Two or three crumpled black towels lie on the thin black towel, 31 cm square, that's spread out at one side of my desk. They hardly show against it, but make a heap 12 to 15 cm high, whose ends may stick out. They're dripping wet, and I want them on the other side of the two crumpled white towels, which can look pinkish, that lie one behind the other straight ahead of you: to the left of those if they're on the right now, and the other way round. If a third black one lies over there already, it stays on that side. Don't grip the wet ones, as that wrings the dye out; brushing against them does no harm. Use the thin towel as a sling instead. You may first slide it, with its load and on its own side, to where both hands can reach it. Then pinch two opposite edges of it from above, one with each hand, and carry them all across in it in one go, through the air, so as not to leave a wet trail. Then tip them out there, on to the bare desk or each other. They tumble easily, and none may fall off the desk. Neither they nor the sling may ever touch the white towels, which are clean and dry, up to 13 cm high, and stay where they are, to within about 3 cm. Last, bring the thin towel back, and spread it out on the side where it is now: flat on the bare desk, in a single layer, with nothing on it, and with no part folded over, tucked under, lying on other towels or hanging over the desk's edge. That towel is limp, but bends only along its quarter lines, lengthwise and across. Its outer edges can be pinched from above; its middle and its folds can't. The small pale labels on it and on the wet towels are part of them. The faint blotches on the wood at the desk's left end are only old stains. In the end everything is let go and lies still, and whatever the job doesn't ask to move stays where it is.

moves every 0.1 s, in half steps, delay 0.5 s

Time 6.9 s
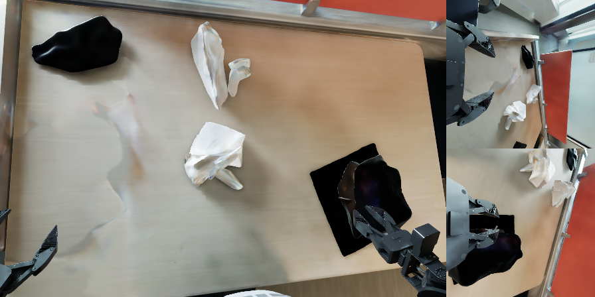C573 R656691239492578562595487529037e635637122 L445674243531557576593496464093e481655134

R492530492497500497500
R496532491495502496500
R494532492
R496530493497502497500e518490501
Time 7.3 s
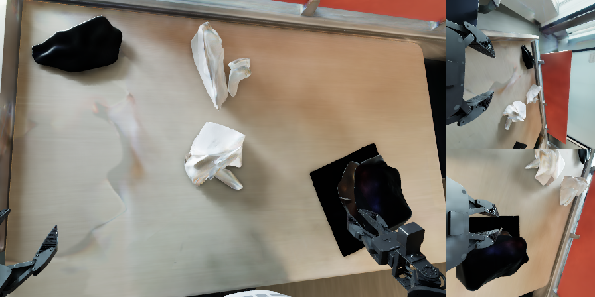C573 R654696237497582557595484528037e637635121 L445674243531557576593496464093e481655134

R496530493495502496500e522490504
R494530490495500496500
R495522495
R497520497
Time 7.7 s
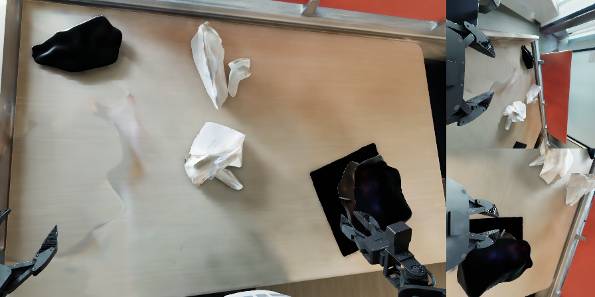C573 R653701235500583556594482527037e638633121 L445674243531557576593496464093e481655134

R501522498
R501524496e517496505
R501520498498500499500e521494506
R501518496
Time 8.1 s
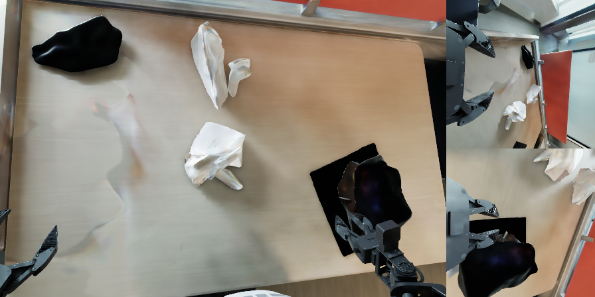C573 R653707234502584554594480527037e640633121 L445674243531557576593496464093e481655134

R500518500
R500516500
R500512500
R500512500
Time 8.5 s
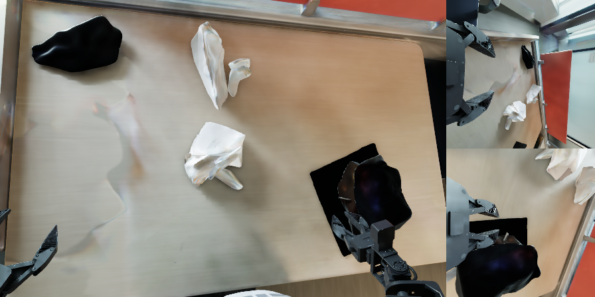C573 R653711234503584554594480527037e641632121 L445674243531557576593496464093e481655134

R500512500e515496506
R501510502e517496507
R501510498
R501510498
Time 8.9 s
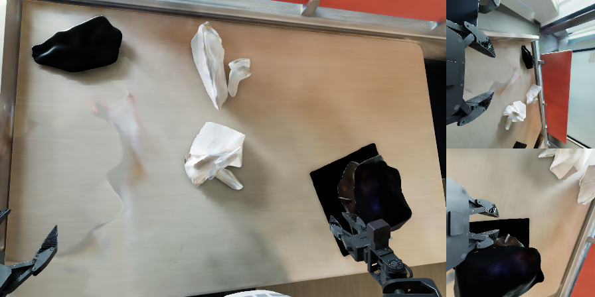C573 R653714233503585553594480527037e642632122 L445674243531557576593496464093e481655134

R498510499
R500508500
R500508500
R502508501
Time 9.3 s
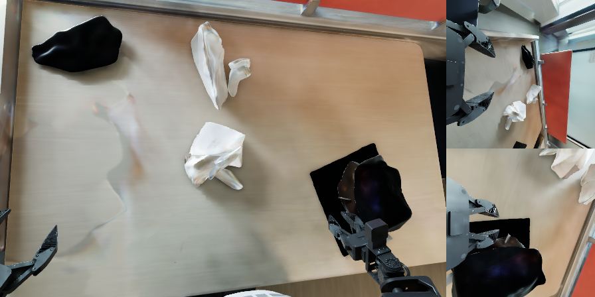C573 R653716234503585553594480527037e644632122 L445674243531557576593496464093e481655134

R502510501e513498506
R501508502498502499500e514498508
R500508500
R498506501
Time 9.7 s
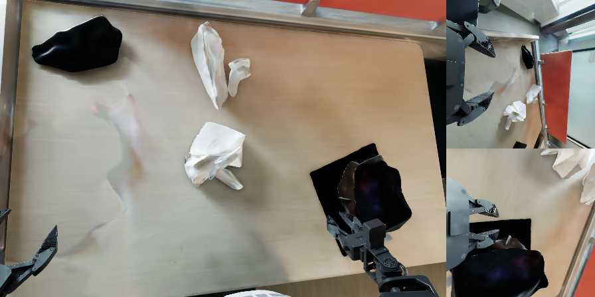C573 R653718233502585553594481527037e644632123 L445674243531557576593496464093e481655134

hold
hold
hold
hold
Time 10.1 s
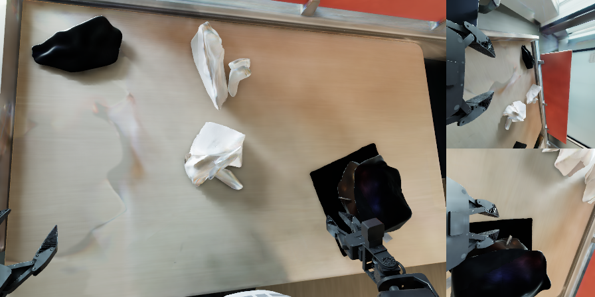C573 R653719233503585552594480526037e646632123 L445674243531557576593496464093e481655134

R501506502
R503512503
R506516502
R506514502
R504512501
R504512501
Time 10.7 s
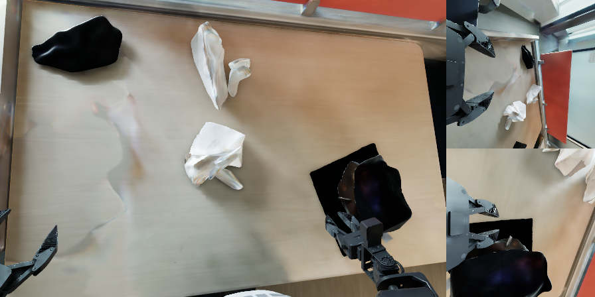C573 R653720233503585552595481526037e646632124 L445674243531557576593496464093e481655134

R502510501
R502510501
R501508502
R504508501502500501500
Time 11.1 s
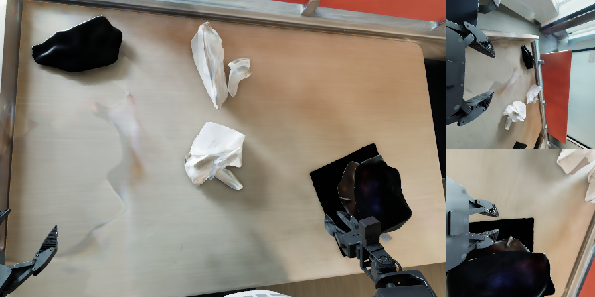C573 R654723234503585552595481526037e646633125 L445674243531557576593496464093e481655134

R504508501
R503510497
R503510497
R502506501
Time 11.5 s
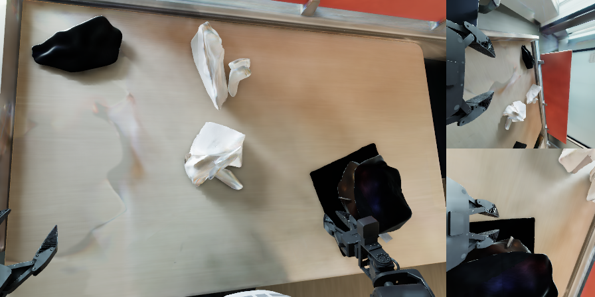C573 R654725234503585552595481526037e646633125 L445674243531557576593496464093e481655134

R502506501500500500481
R500508500500500500481
R501510498500500500486
R500508500500500500495e507498504
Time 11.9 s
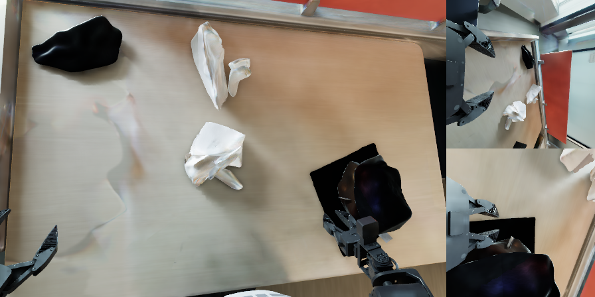C573 R655726234503585553594480526037e646634125 L445674243531557576593496464093e481655134

R500504500500500500480e510496503
R500502500500498500481
R501502498498500499488
R500504494498500499492
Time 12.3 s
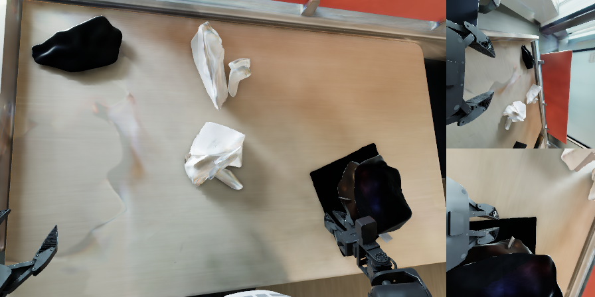C573 R655727234503585553595481526023e646634126 L445674243531557576593496464093e481655134

R499502496500500500491
R499502498500500500492
hold
hold
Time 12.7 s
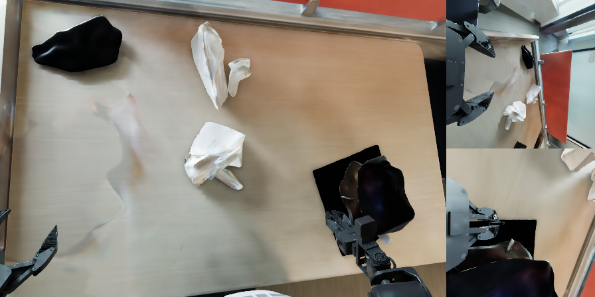C573 R655728235503585553594480527009e647634126 L445674243531557576593496464093e481655134

hold
hold
hold
R489498503500504500492
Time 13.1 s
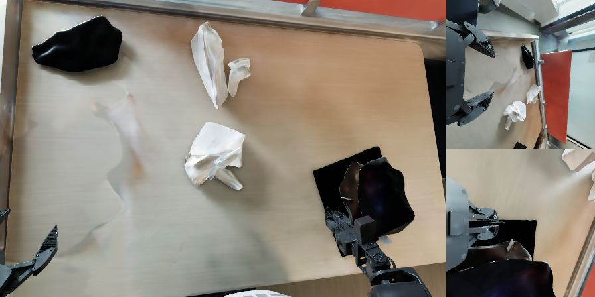C573 R655728235503585553594480527009e647634126 L445674243531557576593496464093e481655134

R478498506500508500492
R466498509500508500492
R463496513501508502492
R463496513501508502492
R465496513501508502492
R463496515501508502492
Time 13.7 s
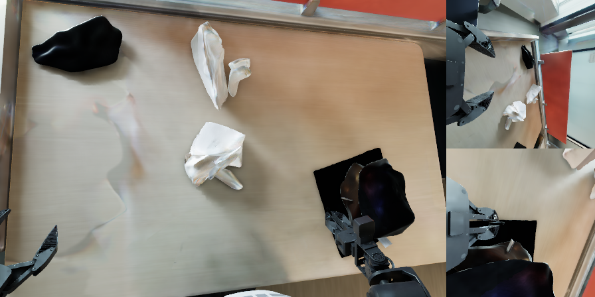C573 R655728234505585553595479524009e646635126 L445674243531557576593496464093e481655134

R472496513502506501492
R472496513502504501492e498510508
R470496510502506501492e499510510
R466494511501506502492
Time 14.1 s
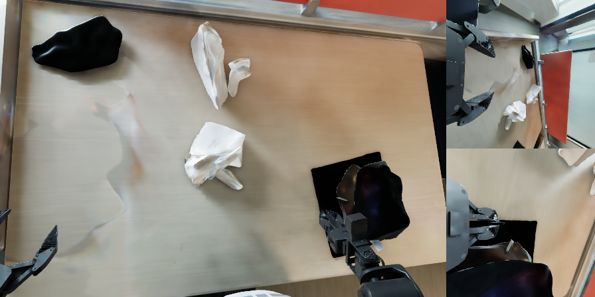C573 R649728236509585552596479518009e642639127 L445674243531557576593496464093e481655134

R465494513501506502492
R467494516501506502492
R467494516502506501492
R467494516502506501492
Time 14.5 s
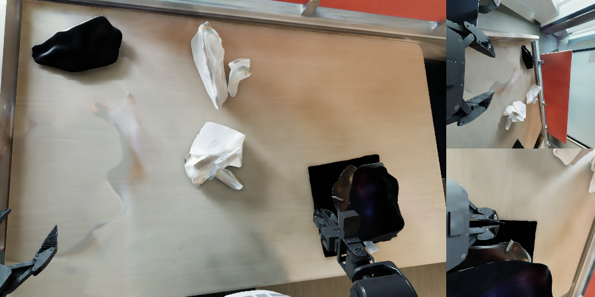C573 R644728237512585551597479513009e639642128 L445674243531557576593496464093e481655134

R472496513e497510510
R473494513504504501492e503508511
R475496514502506501492
R469498514
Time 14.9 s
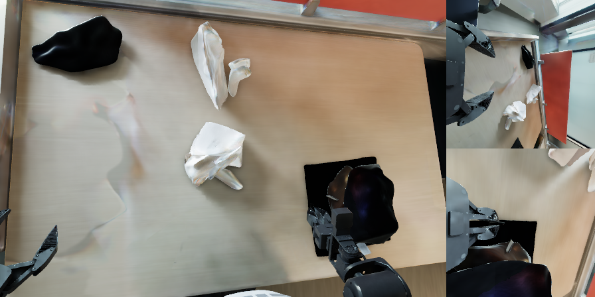C573 R638728238514585550598480508009e636646130 L445674243531557576593496464093e481655134

R467496516502504501492
R469496514502506501492
R465496513501506502492e492514514
R467494514502506501492e498512514
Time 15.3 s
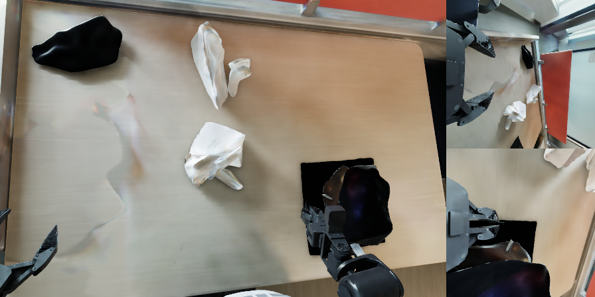C573 R633728240516585550598479504009e633648132 L445674243531557576593496464093e481655134

R478498511
R476498512502502501492
R474498511501504502492
R468498512501506502492
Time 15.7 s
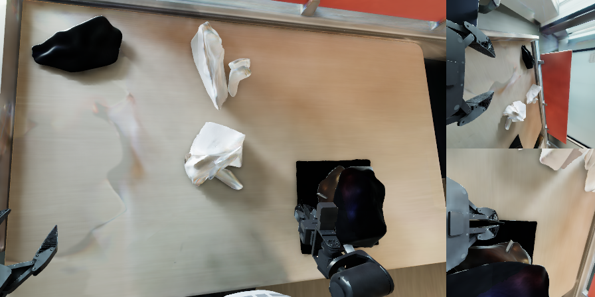C573 R627728241518585549598480500009e628652135 L445674243531557576593496464093e481655134

R470498512e500510516
R468500512502504501492e507510519
R473498513
R470498510502504501492
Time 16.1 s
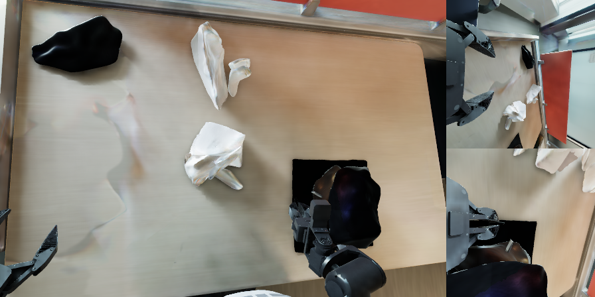C573 R622728243519585549598479497009e627654137 L445674243531557576593496464093e481655134

R475498510
R479500509499504502492e510508517
R481498509e517508519
R484498512
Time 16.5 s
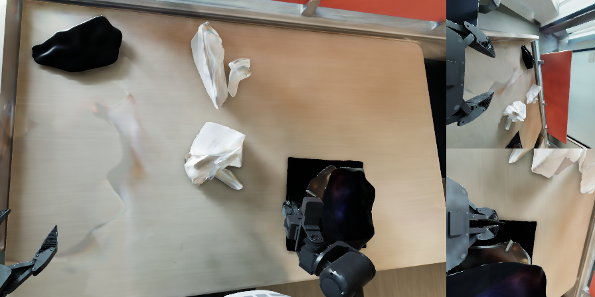C573 R617728244521585549598479494009e625656139 L445674243531557576593496464093e481655134

R483498510502502501492
R485498508
R485498508e519504516
R488498507e526504518
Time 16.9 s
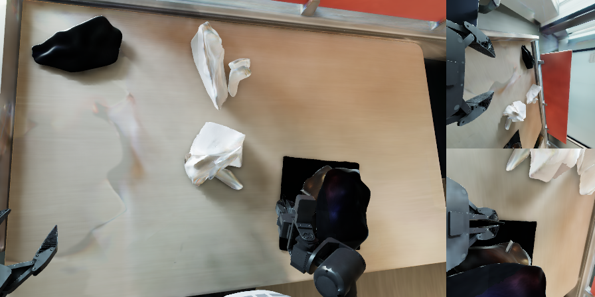C573 R612728245522585548598480491009e623658142 L445674243531557576593496464093e481655134

R492500508501502498492
R490500506
R488498507e519502514
R490498506e529500514
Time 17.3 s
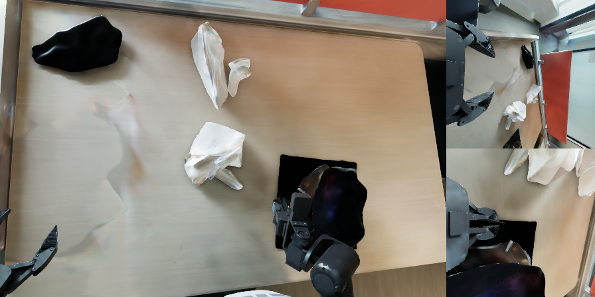C573 R608728246522585548598480490009e623659144 L445674243531557576593496464093e481655134

R496500507
R494498507
R493498504502502501492
R492498506e520500512
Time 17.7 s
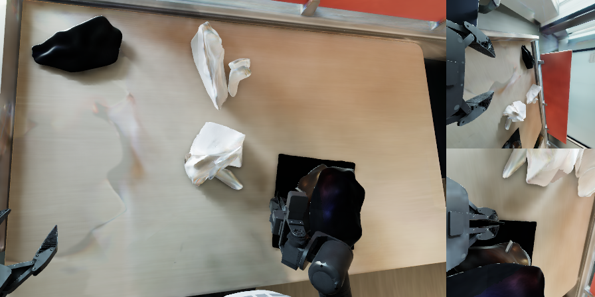C573 R606728247523585547597480489009e625660146 L445674243531557576593496464093e481655134

R491500504e526502518
R495500505
R492498506
R492498506500502500492
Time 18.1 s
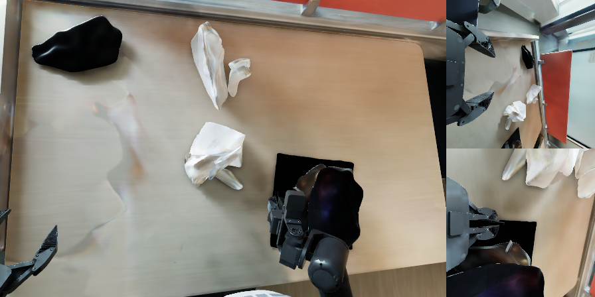C573 R605728248523585547597479489009e627660148 L445674243531557576593496464093e481655134

R495498505e517502515
R495500503e522500512
R501500504
R501498502
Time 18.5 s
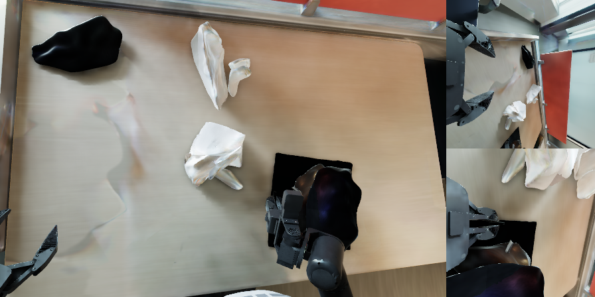C573 R603728248524585547597480488009e630660150 L445674243531557576593496464093e481655134

R503498503
R503498503
hold
R501500502502502501529
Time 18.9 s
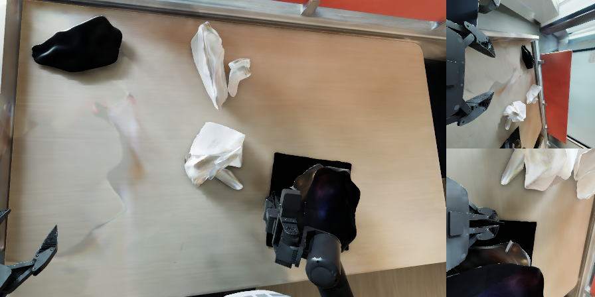C573 R602728248524585547597480488009e632661153 L445674243531557576593496464093e481655134

R501500502502500501529
R501500498500500500524
R499500498500500500509
hold
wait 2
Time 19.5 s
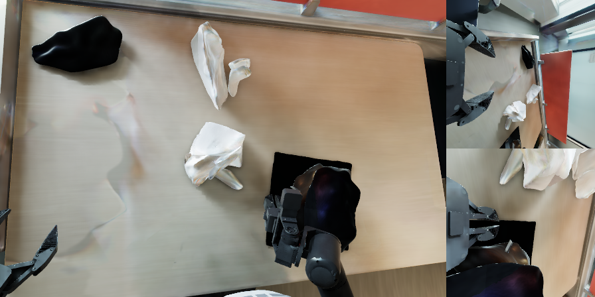C573 R602727249524585548597480487020e632661153 L445674243531557576593496464093e481655134

hold
R499488502501498502500
R499476504505498504500
R502470507507498504500
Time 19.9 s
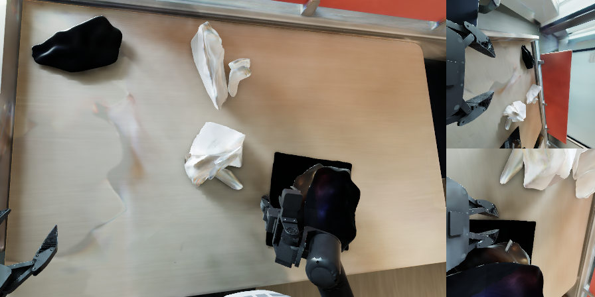C573 R603728249524585548597479487036e632661153 L445674243531557576593496464093e481655134

R502472507507498504500
R504470507507500504500
R502470507508500502500e527490499
R502470507508498502500e529490500
R501472504505496504500
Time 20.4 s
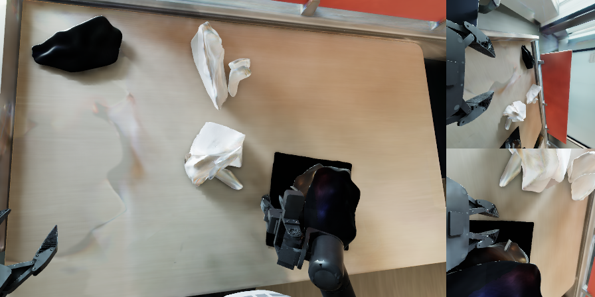C573 R602724249522584550598482488036e633660152 L445674243531557576593496464093e481655134

R501472504505498504500
R508470508508498502500
R506470508507498504500
R509470507505498504500
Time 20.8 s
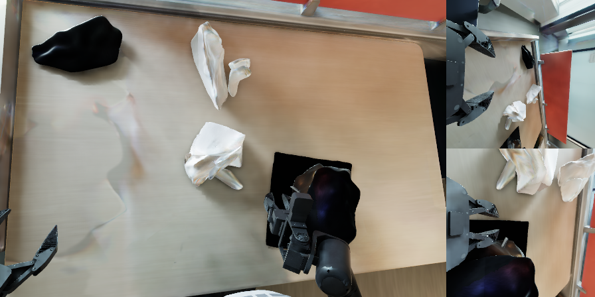C573 R602719251519582554598485488036e637658150 L445674243531557576593496464093e481655134

R509472507505498504500
R509472507506498502500
R507470506506498502500
R506470508507496504500
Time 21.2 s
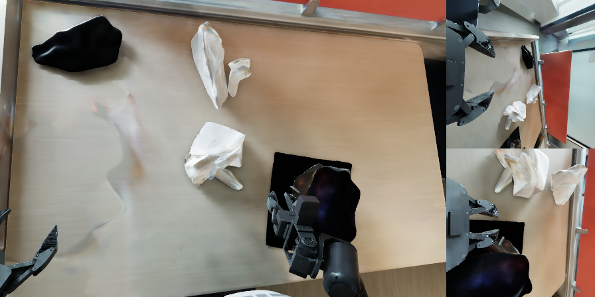C573 R602713252516580558599488489036e641656150 L445674243531557576593496464093e481655134

R510472507505496504500
R515474506504498501500
R514472508506498502500
R515472506505498504500
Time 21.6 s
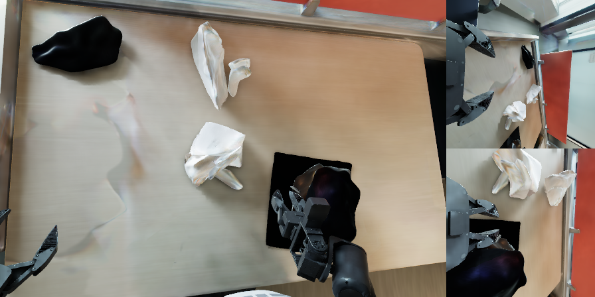C573 R603707253513578561599491490036e644654148 L445674243531557576593496464093e481655134

R515472504505498504500
R517470507505498504500
R515472506
R515474506504498501500
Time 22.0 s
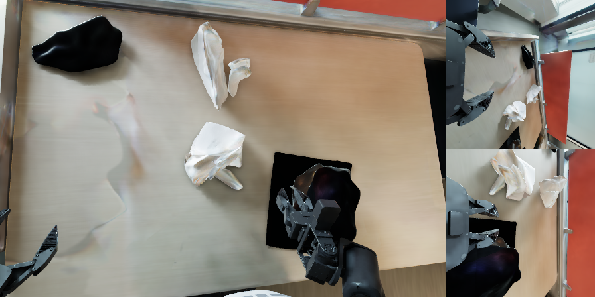C573 R604701254509576565600494493036e647652148 L445674243531557576593496464093e481655134

R521478506e526478495
R527482501502498501500
R531482500
R531482500501500502500
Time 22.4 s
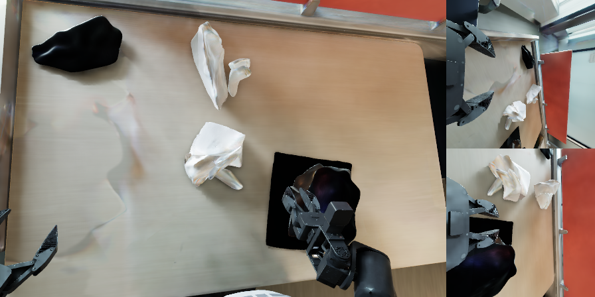C573 R606696255506574567600498494036e651649146 L445674243531557576593496464093e481655134

R531482502
R531484500502500501500
R531484500
R529486500500498500500e525468492
